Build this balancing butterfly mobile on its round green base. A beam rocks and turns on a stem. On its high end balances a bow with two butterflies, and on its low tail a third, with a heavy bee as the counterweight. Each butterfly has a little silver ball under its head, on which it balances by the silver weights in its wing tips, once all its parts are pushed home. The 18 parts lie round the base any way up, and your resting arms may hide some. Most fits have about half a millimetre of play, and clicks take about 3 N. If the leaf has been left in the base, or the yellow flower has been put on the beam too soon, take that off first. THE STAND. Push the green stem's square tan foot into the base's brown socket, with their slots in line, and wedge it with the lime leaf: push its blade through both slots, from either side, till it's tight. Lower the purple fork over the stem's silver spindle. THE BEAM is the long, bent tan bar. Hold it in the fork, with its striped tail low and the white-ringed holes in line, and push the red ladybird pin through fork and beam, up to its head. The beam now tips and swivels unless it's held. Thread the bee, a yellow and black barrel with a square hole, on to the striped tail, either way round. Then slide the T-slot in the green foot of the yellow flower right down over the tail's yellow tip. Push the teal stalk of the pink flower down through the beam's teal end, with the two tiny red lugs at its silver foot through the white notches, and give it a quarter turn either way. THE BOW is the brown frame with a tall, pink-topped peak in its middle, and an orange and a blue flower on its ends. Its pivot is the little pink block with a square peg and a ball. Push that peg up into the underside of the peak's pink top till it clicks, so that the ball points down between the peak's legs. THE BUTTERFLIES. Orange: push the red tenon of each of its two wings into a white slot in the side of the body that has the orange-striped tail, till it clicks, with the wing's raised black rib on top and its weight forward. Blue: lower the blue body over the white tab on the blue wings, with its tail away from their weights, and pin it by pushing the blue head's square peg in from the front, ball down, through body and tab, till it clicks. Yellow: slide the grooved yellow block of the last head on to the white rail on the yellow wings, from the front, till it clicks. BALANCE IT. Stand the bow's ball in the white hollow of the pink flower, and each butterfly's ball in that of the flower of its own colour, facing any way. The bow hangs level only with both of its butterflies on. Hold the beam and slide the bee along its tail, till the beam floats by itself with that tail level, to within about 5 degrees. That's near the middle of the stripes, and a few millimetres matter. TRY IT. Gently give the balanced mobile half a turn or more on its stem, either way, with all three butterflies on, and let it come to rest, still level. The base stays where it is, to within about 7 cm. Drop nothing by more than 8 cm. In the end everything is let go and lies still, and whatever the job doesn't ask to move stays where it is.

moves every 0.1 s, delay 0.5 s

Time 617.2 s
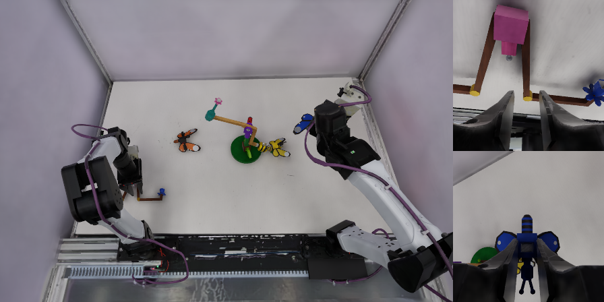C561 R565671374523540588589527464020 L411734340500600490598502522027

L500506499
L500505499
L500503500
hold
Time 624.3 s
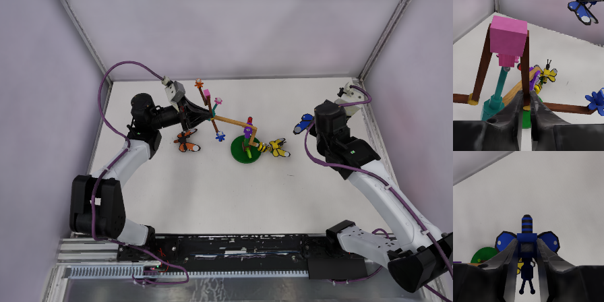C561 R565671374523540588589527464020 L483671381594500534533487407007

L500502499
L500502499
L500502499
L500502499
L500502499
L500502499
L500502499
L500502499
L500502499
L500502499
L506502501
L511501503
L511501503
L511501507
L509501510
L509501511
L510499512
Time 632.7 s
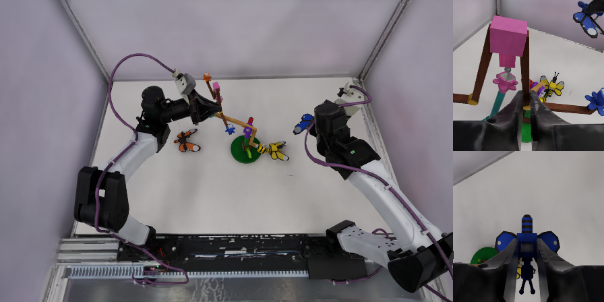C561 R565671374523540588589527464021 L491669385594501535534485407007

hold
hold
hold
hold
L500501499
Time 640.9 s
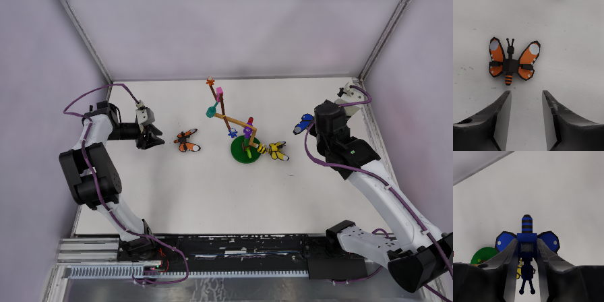C561 R565671374523540588589527464021 L435710384585546527529502404033

L505508504499502495500
L507504506499501495500
L505500507500500495500
L507499506500499495500
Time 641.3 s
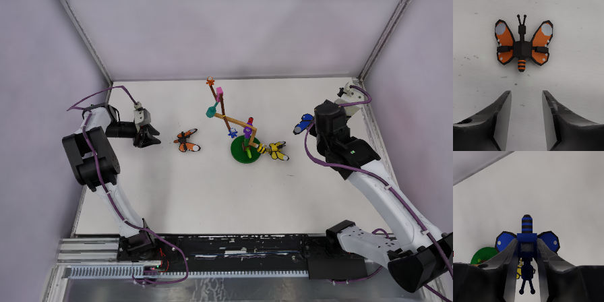C561 R565671374523540588589527464021 L430721389587545519521501402033

L508498505501499495500
L508498505500499495500
L509500503499498495500
L510502500497498494500
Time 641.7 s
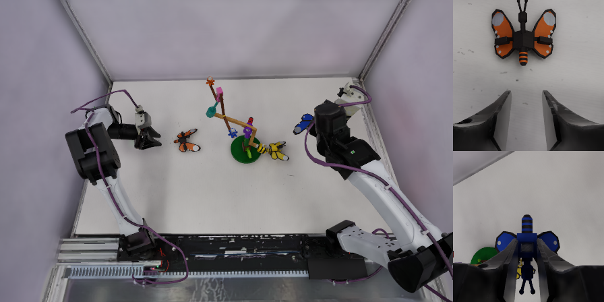C561 R565671374523540588589527464021 L430725390588545517519500402033

L511502499496498494500
L509499498496498494500
L508498497496497493500
L506497496495497493500
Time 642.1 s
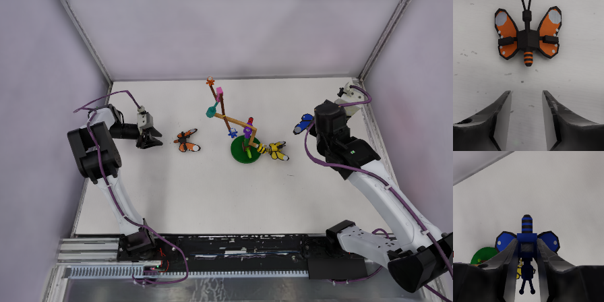C561 R565671374523540588589527464021 L431726392587545518518504402033

L506496496495497493500
L506493497495497493500
L506493497495497493500
L506493497496498493500
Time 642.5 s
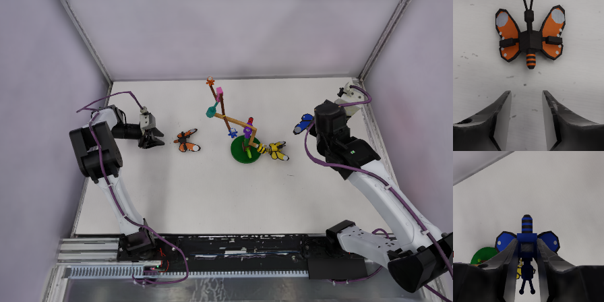C561 R565671374523540588589527464021 L432728392587545518518505402033

L505494497497498494500
L504496497497499496500
L502497498498499497500
L501499498
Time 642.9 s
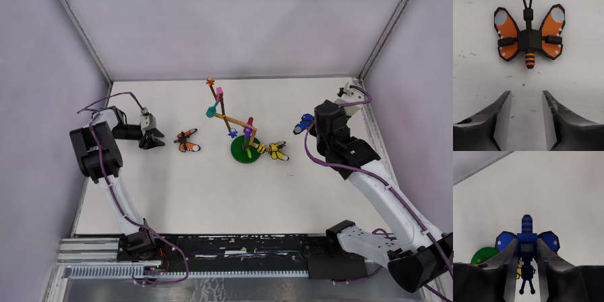C561 R565671374523540588589527464021 L432728392587545518519504402033

hold
hold
hold
L499502500
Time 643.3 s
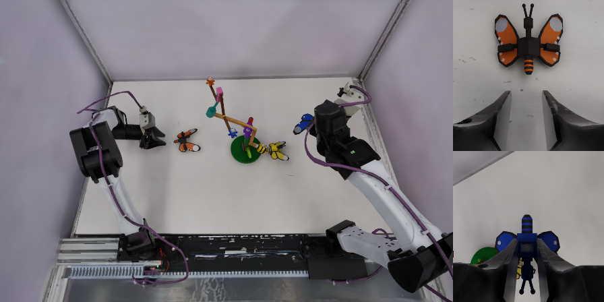C561 R565671374523540588589527464021 L434727391589541519520500402033

hold
hold
hold
hold
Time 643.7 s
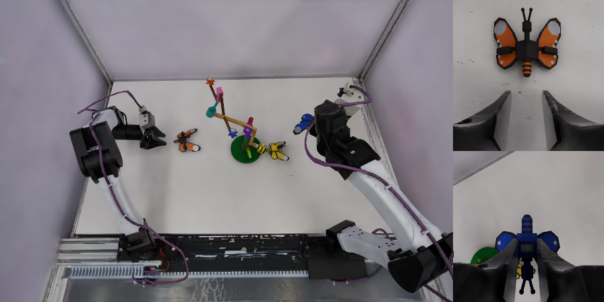C561 R565671374523540588589527464021 L434727391590540519521499402033

hold
L506505501
L513510503501501502500
L517513505
L519510509503501503500
L514507511504500503500
L509503512504499503500
L506500512504498503500
L506498511505499502500
L507498510505499502500
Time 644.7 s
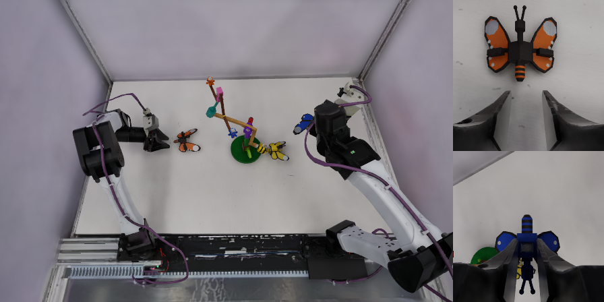C561 R565671374523540588589527464021 L439731390590540516519496402033

L507496510505500502500
L507495510505499502500
L505493510505500502500
L503492509505499502500
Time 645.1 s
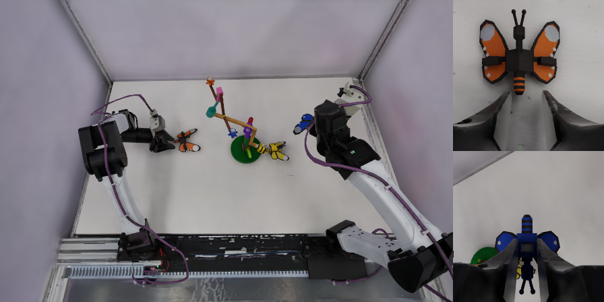C561 R565671374523540588589527464021 L442734391590541516520496402033

L500490510506500502500
L499489509506500502500
L499489508505500502500
L499489508505500502500
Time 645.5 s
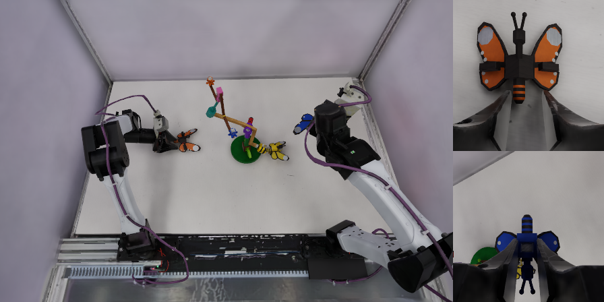C561 R565671374523540588589527464021 L444736391590541516520495402033

L499489508505500502500
L499490507505500502500
L499491506504500502500
L499495504503500502500
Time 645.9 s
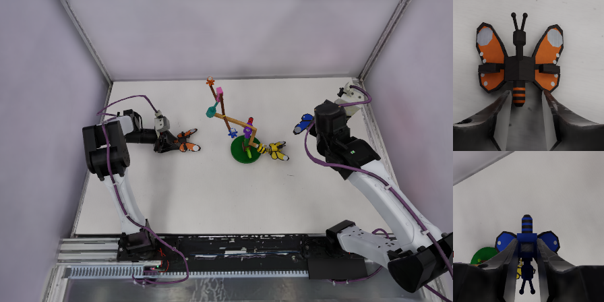C561 R565671374523540588589527464021 L445736392590541517520495402033

L499499502
L499502501
L499503500
L499502500
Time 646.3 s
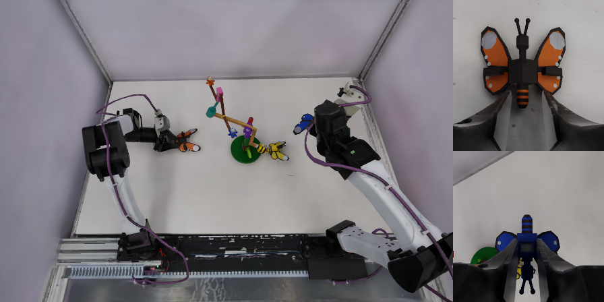C561 R565671374523540588589527464021 L445733393589541518520500402033

L499502500
hold
L500501500499500500467
L500501500500500500467
